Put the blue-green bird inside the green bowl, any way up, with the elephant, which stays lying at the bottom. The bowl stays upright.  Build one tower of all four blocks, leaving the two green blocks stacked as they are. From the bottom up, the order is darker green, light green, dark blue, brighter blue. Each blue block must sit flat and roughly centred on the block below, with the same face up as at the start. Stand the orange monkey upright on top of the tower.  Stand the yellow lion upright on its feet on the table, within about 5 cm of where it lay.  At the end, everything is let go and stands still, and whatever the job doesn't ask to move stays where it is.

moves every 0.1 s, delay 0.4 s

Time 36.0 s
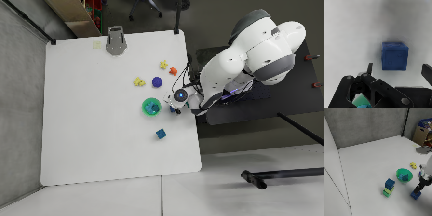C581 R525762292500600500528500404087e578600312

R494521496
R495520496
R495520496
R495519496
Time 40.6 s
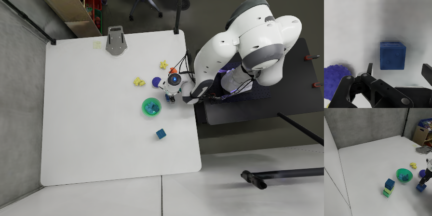C581 R517761314499600500521500402087e575600323

R496522500
R496519500
R496518500
R496518501
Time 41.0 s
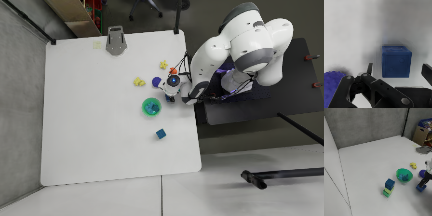C581 R517768314500600500521500402087e571604322

R496518501
R496515501
R496512501
R496510500
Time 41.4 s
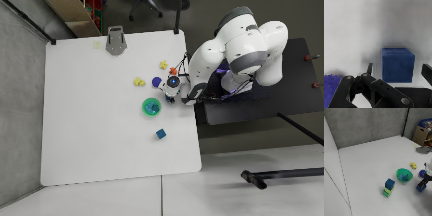C581 R517771314500600500521500402087e568607322

R496508500
R497507500
R498505500
R499503500
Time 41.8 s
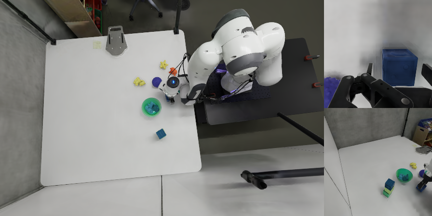C581 R517773314500600500522500402087e567609322

hold
hold
hold
R501498500
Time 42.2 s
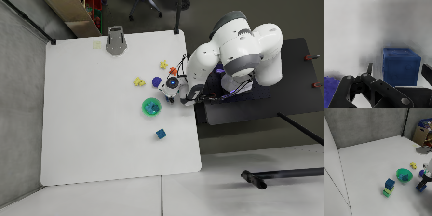C581 R516775314500600500523500403087e565610321

R501498501
R501498501
R501498501
R501498500
R501498500
R501498500500500500460
R501498500500500500460
R501498500500500500460
R501498500500500500460
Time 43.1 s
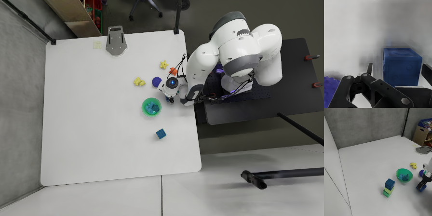C581 R516775315500600500523500403087e565611321

R501498500500500500460
R501498500500500500460
R501499500500500500460
R502501501500500500460
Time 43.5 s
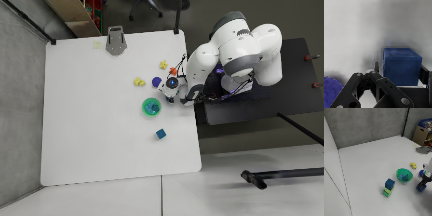C581 R516775314500600500523500403058e565611321

R502501501500500500460
R501501500500500500460
R500500500
hold
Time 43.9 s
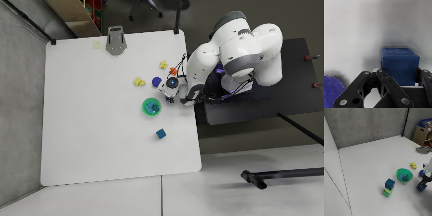C581 R516775314500600500523500403048e565610322

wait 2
R500492500
R500484500
R500461500500499500490
R502440500500497499490
R504424501500496498490
R506414502500495498490
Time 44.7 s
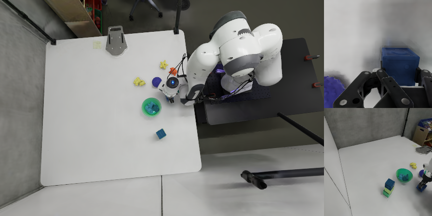C581 R516774314500600500523500403048e567608322

R507412496500494498490
R508415490501493498490
R505427475501492498490
R502438463500492498490
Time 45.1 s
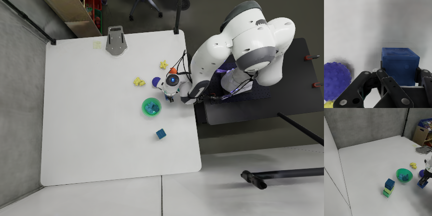C581 R514758314499600499526500404048e577599324

R500457455500493498490
R496473451500495498490
R493483449501496498490
R493492462501499497490
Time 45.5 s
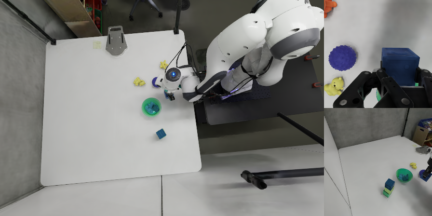C581 R513735309498600500533500406048e593588326

R491496461501499497490
R488499459501499497490
R486501452501499497490
R488503460501499497490
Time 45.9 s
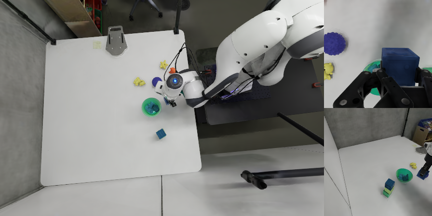C581 R512727296498600499540500408048e599586324

R487504458501499497490
R487504456502499497490
R485502451502499497490
R488503458502499497490
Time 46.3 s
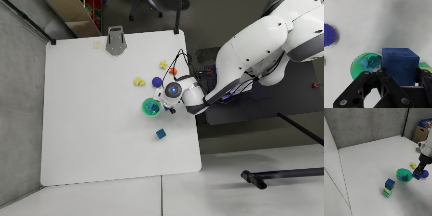C581 R510725285498600498543500410048e597587321

R488503457501499497490
R487503456502499497490
R486503451502499498490
R488503459
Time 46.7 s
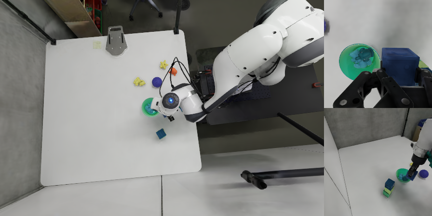C581 R507724274498600499545500411048e593589318

R488504456502499498490
R488505455502499497490
R487504453502499497490
R489505461502500497490
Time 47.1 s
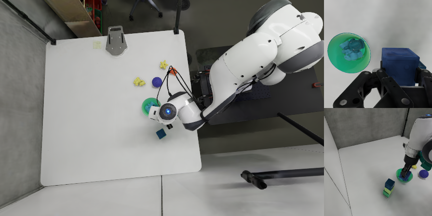C581 R504724263498600498548500412048e590592314

R490509466502500498490
R492513471502499498490
R494512477502500498490
R495515480502501497490
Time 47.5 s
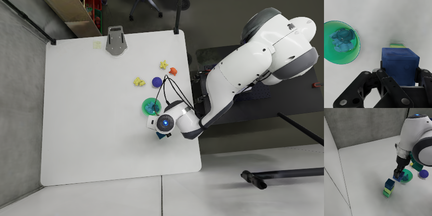C581 R501723252498600498550499414048e586595310

R496516483502501498490
R497515486502501498490
R498516488502502498490
R498515489502502498490
